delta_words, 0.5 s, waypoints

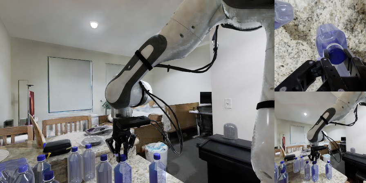R -70 266 561, -1 100 1, -80 0 -59, 30. Camera 448, 0 -1 100, 100 2 0

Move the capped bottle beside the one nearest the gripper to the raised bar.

R right 2 up 20 cw 1 close 30
